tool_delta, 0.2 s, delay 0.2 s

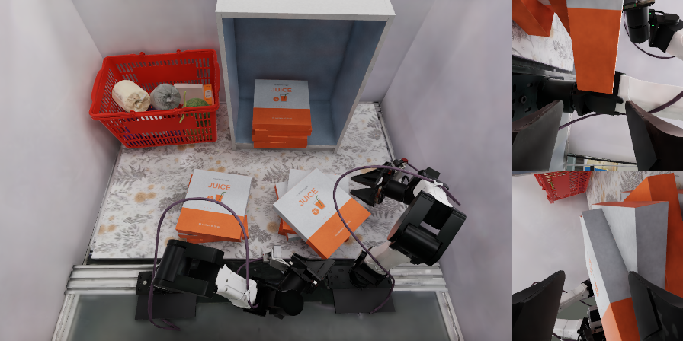R 323 809 435, -76 28 58, 21 96 -19, 68. L 198 838 185, 66 14 74, 9 -99 11, 69. Camera 962, 0 86 52, 100 0 0

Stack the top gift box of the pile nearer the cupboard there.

R501495500503500500500 L501501500500501500499
